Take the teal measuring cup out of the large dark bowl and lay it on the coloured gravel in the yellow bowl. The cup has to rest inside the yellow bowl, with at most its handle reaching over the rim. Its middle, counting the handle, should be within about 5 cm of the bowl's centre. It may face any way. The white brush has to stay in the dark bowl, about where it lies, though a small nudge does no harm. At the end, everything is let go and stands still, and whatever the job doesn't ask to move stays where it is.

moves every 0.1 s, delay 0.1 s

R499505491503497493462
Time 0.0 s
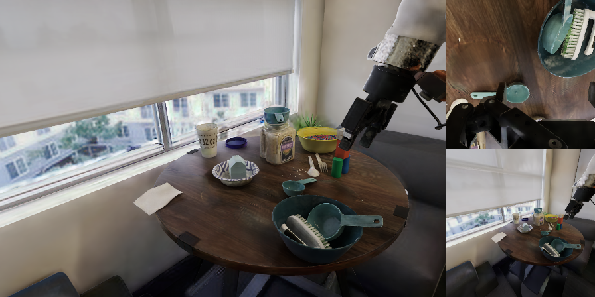C522 R562559375469595508422479442088e673487291

R499509482506493486462
R499513473508491480465
R498514469508490476475
R497512471509491475485
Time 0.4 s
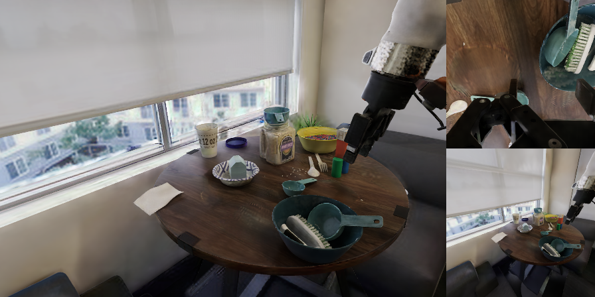C522 R562563368482598512425495434056e671487291

R497510474509491475494
R496509475509491475500
R496509476509491475500
R496509476509491475500
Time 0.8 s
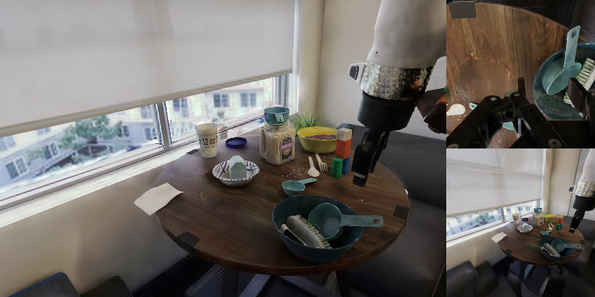C522 R562568359505598521435519427050e666486292

R495509475509491475500
R495508477508492477500
R494506480507493479500
R494504484506494482500
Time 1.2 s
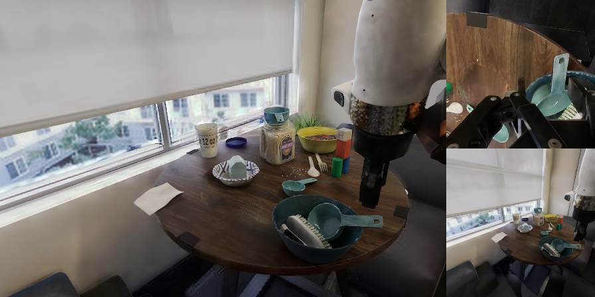C522 R562572351522593530448537423050e659485294

R495500492504497488500
R495499494504498490500
R497498495504499491500
R497497494504498491500
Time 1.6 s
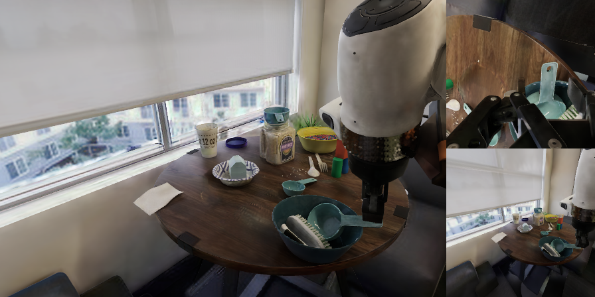C522 R561574347532588536459547422050e653485298

R497498493504498491500
R497498492504498491500
R497498493504499491500
R497498494503500493500
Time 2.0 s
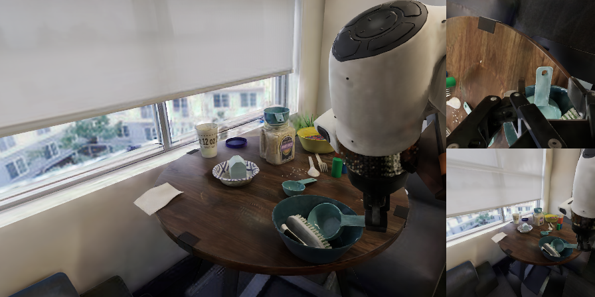C522 R561575345536584540465552422050e650485299

R497496497502500495500
R497495500502501497500
R498494502502501497500
R498493501502502498500
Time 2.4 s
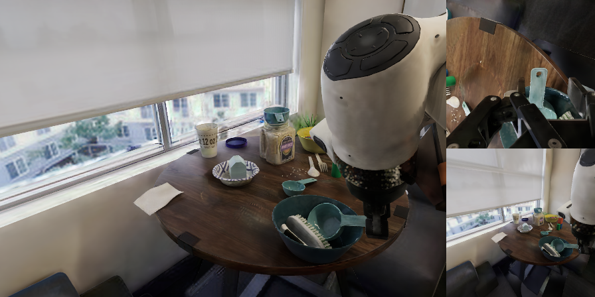C522 R560576343539583541468554422050e648486301

R499493501502502498500
R498495500
R498497500
hold
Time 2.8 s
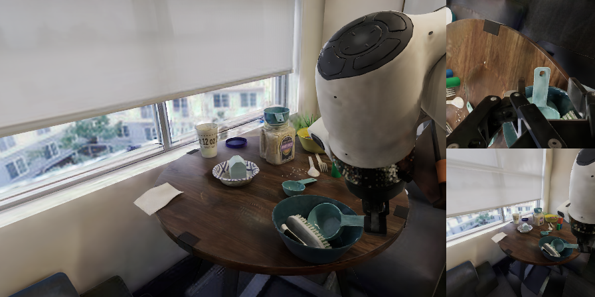C522 R560574344540581542468556423050e647486302

hold
hold
hold
hold
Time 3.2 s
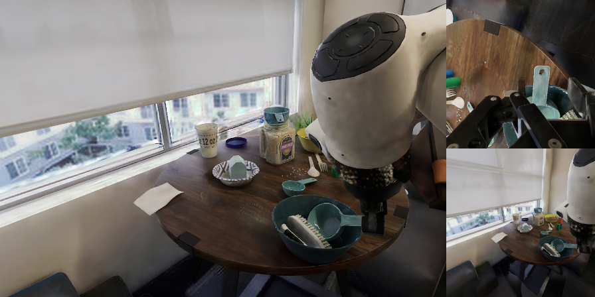C522 R560574344541581542467556424050e646486302

hold
R505507504
R508515508
R511521512
R511524514
R509524514
R505519511
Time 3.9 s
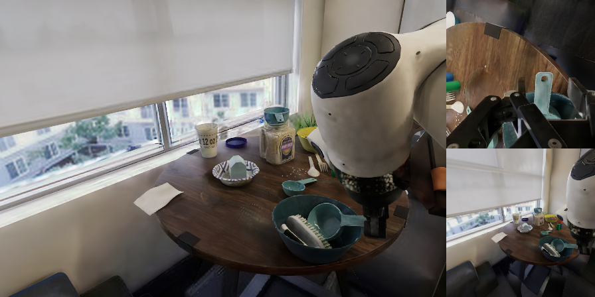C522 R562578345543580542468557424050e646486303

R504517509
R503515508
R503515509500500503500
R504515509
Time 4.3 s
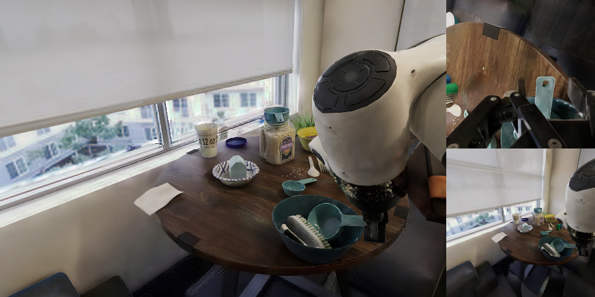C522 R564582347543580542468557424050e646486303

R504515510
R504515510
R503513508
R502511507499500503500
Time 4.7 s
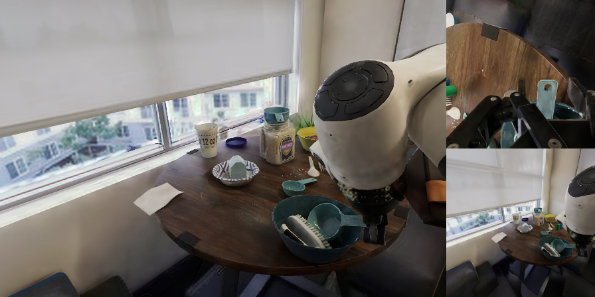C522 R565584348544580542468557424050e646486303

R501509505499500503500
R500507505499499503500
R500507504499499503500
R500507504499499503500
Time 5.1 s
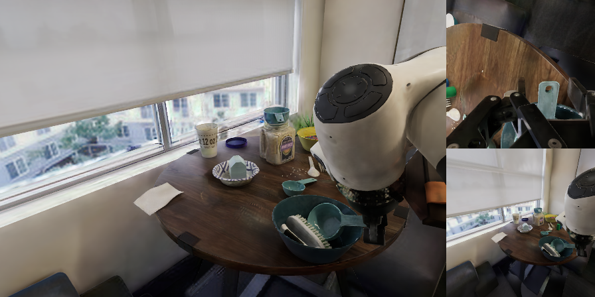C522 R565584349544580542468557424050e646486303

R501506504
R502503503
R502500501
R502498500
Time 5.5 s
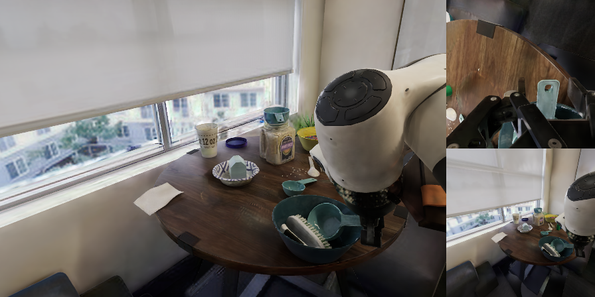C522 R565587350542581541467556424050e646486303

R501497499
R501497499
R500499498
hold
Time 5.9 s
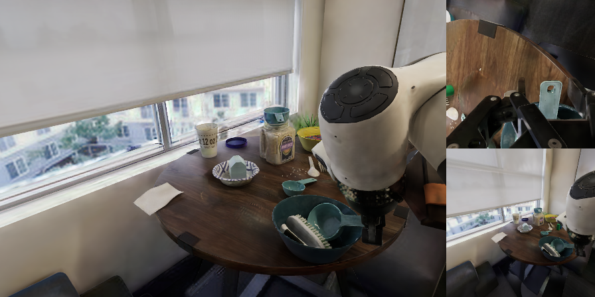C522 R565586350541581542466556424050e647486303

R500501498
R500501498
R499501498
R499501498
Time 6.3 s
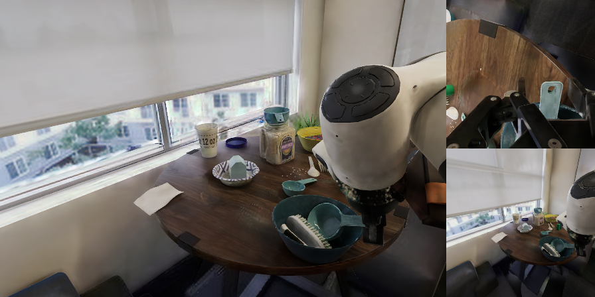C522 R565586350541581542467556424050e647486302

R499501498
hold
R499501499500500500460
R499501500500500500460
R499501500500500500460
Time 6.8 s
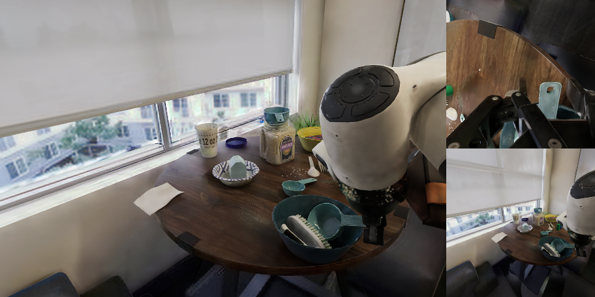C522 R565586350541581541467556424038e647486302

R499501500500500500463
R500501500500500500472
R500501500500500500479
R502495501500500500479
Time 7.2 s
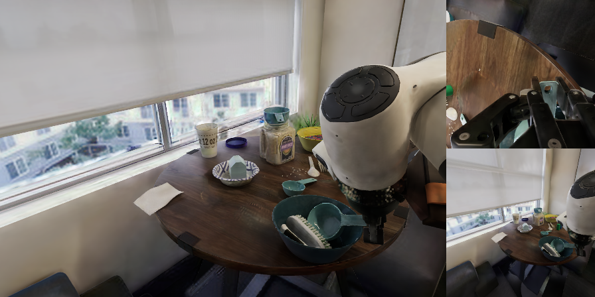C522 R565586350541581541467556424022e648486302

R503488501500500500479
R506480502
R509472503
R510461503
R511453503
R510437505499503502490
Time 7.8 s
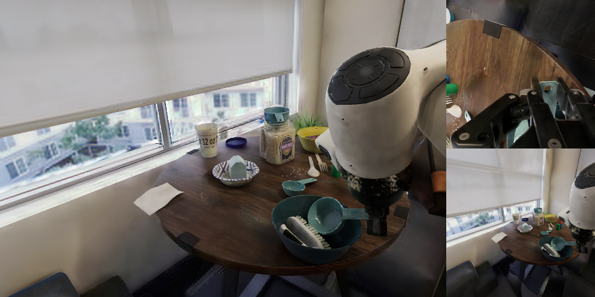C522 R566579350540582542467555423022e651485300

R509425506498505504490
R511433519496506507490
R514446530496506508490
R517461538495507508490
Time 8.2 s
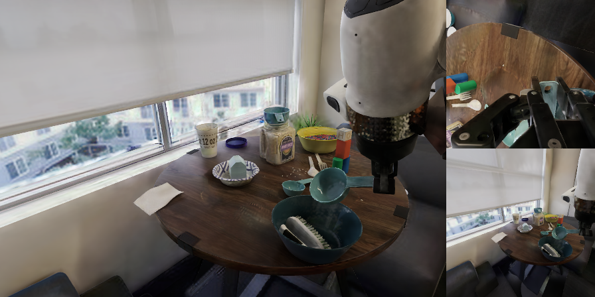C522 R567561354535585539461551424022e657485296

R515476531496506505490
R513482532496505506490
R510485535496504507490
R511484541495505509490
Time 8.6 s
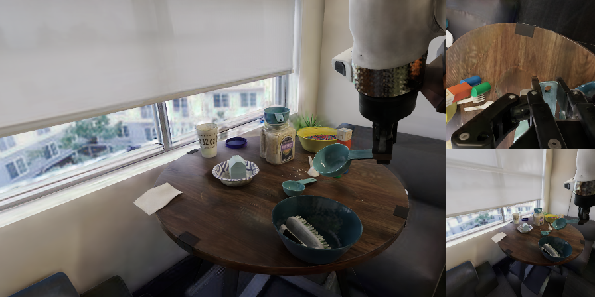C522 R572556364532589534453545424022e660485295

R509485535496504507490
R510484537496504508490
R509484538496504508490
R510483542496505509490
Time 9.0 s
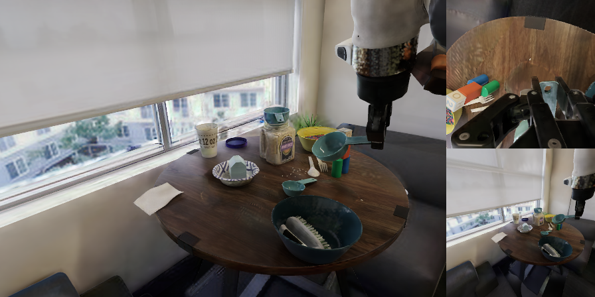C522 R574553374527592529448539424022e661485296

R509485535497504508490
R509487537497504508490
R508488539497504507490
R509488544496504508490
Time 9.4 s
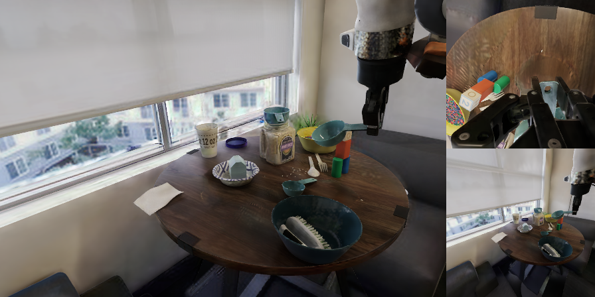C522 R578550386520595525441532426022e661485298

R507490538497503506490
R506493541497503505490
R506496543497502505490
R506497548497503505490
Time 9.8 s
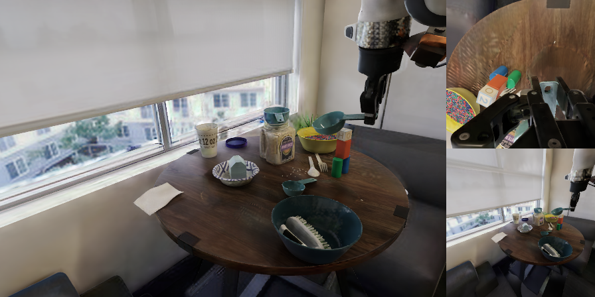C522 R582548397514596522437526427022e661485301

R505497541497502504490
R506497543497502504490
R506497544497502504490
R507497549497503505490
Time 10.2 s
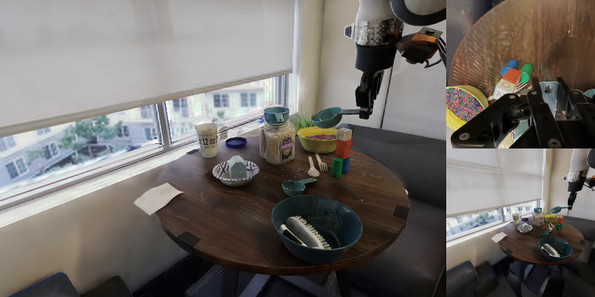C522 R585548407511597520434522428022e659485305

R506497542498502504490
R506497544497502504490
R506497545497502504490
R507497550497503505490
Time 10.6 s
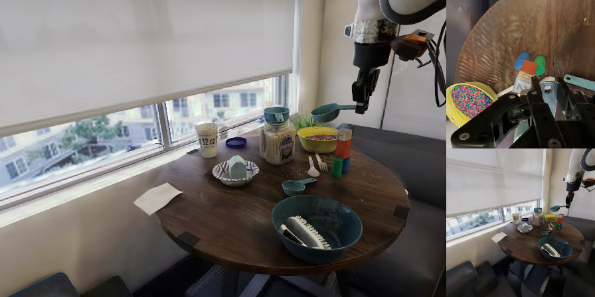C522 R588548419506598517431517429022e656485311

R506497543498502504490
R506498545498502504490
R506498547498502504490
R507498551497502505490
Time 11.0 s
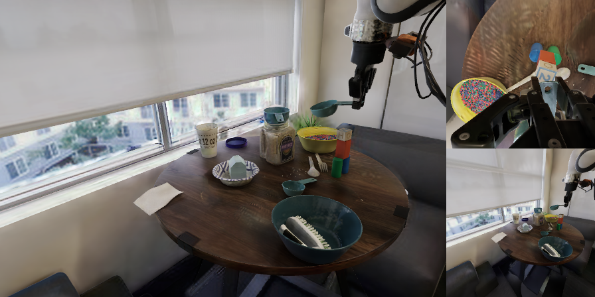C522 R591548430502599515429512431022e653486318

R506498544498502504490
R507502546498502503490
R507506546498502503490
R507509550498502503490
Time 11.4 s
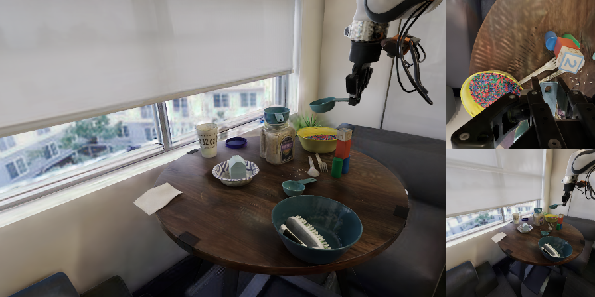C522 R594549442498599514427508432022e650488326

R506508542498501503490
R507512544
R506515544499501502490
R507518548499501502490
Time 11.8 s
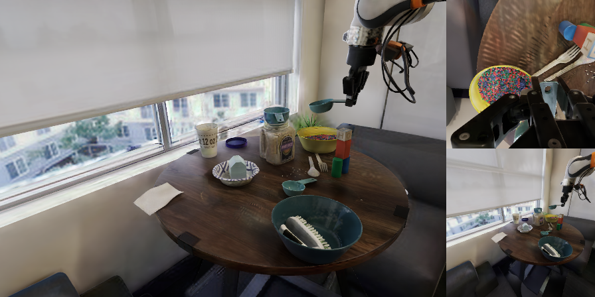C522 R597553452496599512426505433022e647491334

R506515540
R507517542499501502490
R506518543
R507519545500501502490
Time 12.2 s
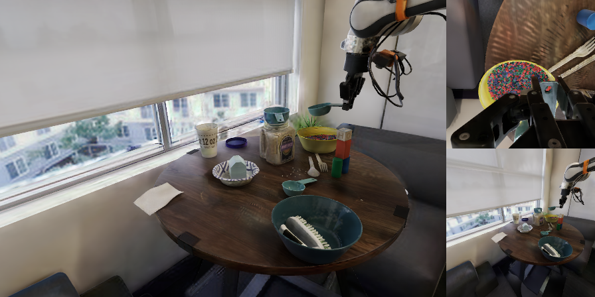C522 R600559462494599510425502434022e645495342

R506516540
R504519532500501501490
R501520523
R500519517
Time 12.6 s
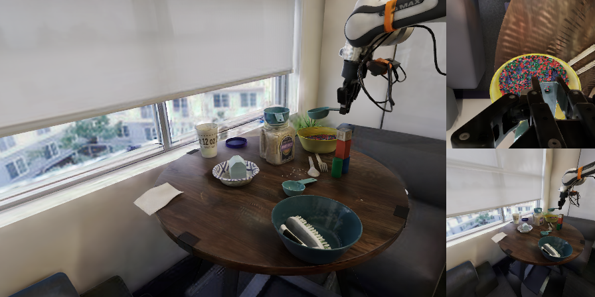C522 R602566471493599510424501435022e643500349

R500517514
R501513512
R501511510
R502509509500500501490
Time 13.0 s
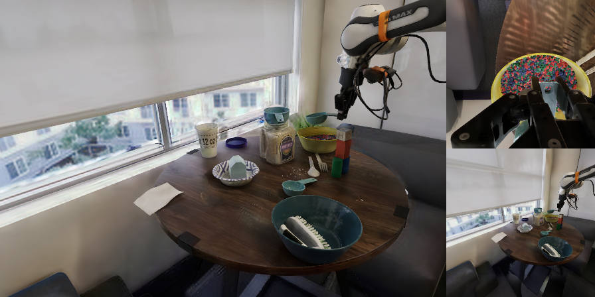C522 R602570473493599510424501435022e642501351

R502509508
R502509508
R502509508
R502507507
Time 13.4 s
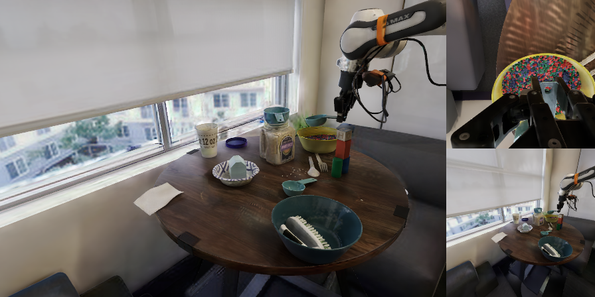C522 R602573474492599510424500435022e642502352

R501505505
R501502504
R501501504
R501500504
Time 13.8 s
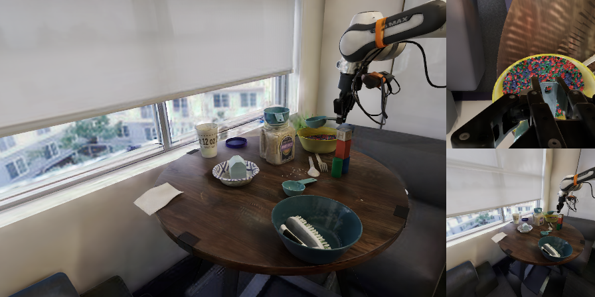C522 R602574474492599510424500435022e642503353

R501500504
R501500503
R501500503
R500500503
R500500502
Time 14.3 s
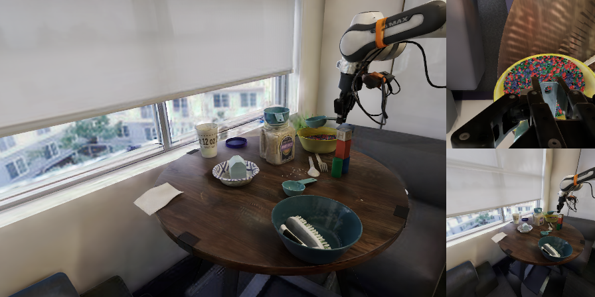C522 R602574475492599510424500435022e642503353

hold
hold
hold
hold
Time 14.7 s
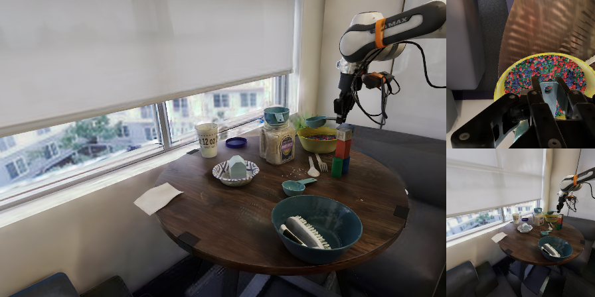C522 R602574475492599510424500435022e642503353

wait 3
R500507497
R499514495
R499514495
R499517493
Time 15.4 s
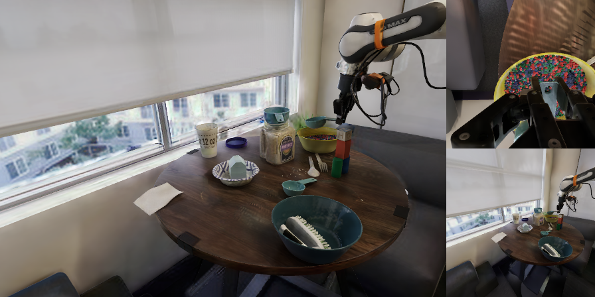C522 R602576476492599510424500435022e642503354

R498517491
R498516489
R498512489
R498510489
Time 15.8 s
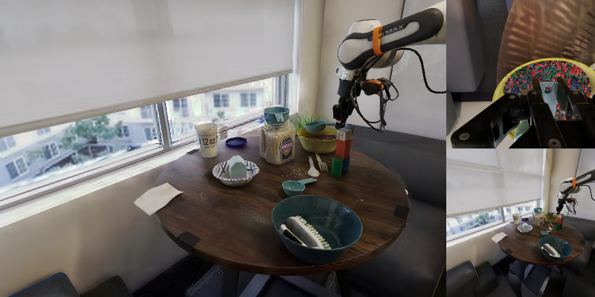C522 R602581475492599510424500435022e641504354

R498509489
R498509489
R498509488
R498509487
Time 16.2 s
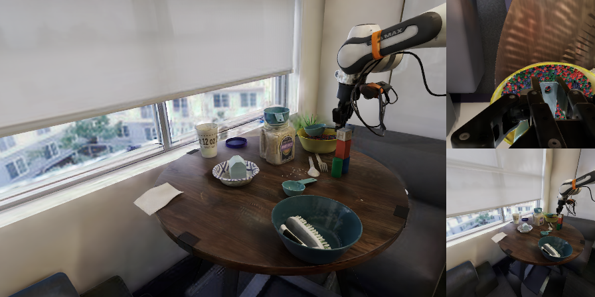C522 R602583475492599510424500435022e641504354

R499506488
R499504488
R499501489
R499500489
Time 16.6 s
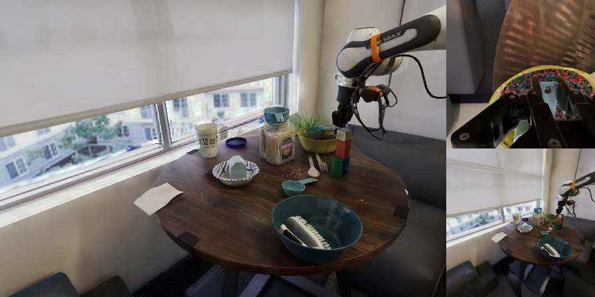C522 R602585475492599510424500435022e641504354

R499499489
R499499489
R500499489
R500500490
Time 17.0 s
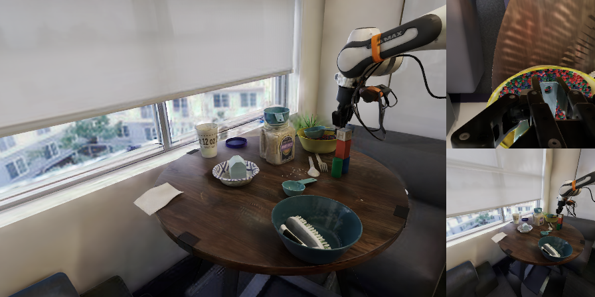C522 R601585473492599510424501435022e641503353

R501501493
R501501497
hold
R500501502
